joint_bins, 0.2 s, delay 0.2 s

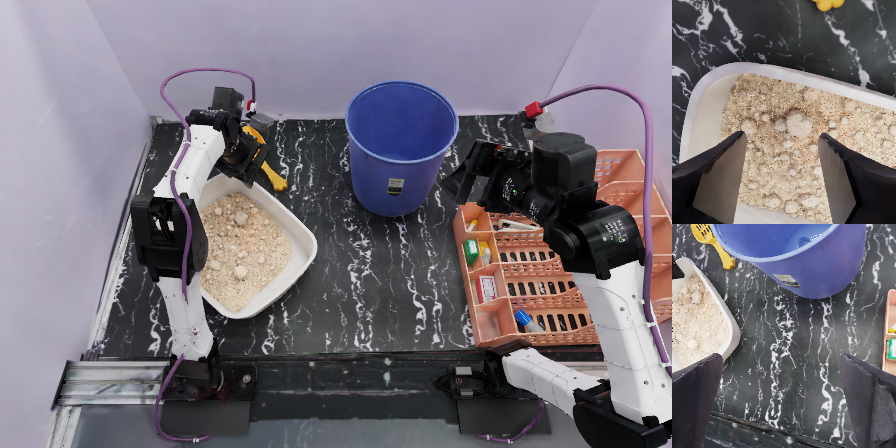R joints 19 60 88 -57 -2 25, 251 -194 375, 82 31 -48, 13 -92 -38, 86. L joints -6 117 107 -58 2 22, 449 260 133, 36 -9 -93, -47 -88 -10, 51. Camera -182 27 972, 51 1 -86, 0 -100 -1

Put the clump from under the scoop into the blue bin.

128 128 128 128 128 128 255 131 127 117 137 133 151 158
